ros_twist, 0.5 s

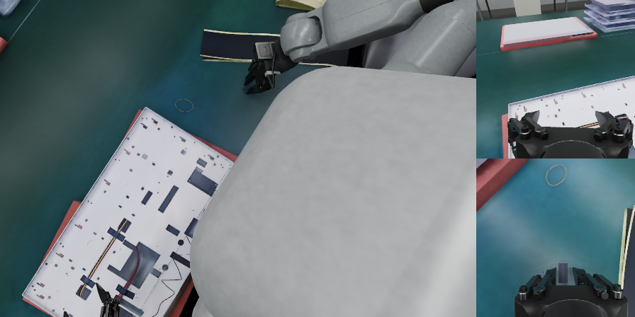R 275 -342 12, 28 25 -93, 68 -73 1, 28. L 300 325 204, 79 -23 -56, -28 -96 0, 89. Camera 102 -11 1059, 8 -13 -99, -85 -53 0

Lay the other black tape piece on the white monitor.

right_twist: {linear: {x: -0.002, y: 0.001, z: 0.002}, angular: {x: 0.00, y: 0.01, z: -0.01}}
right_gripper: {position: 0.009}
left_twist: {linear: {x: 0.000, y: 0.000, z: 0.000}, angular: {x: 0.00, y: 0.00, z: 0.00}}
left_gripper: {position: 0.089}
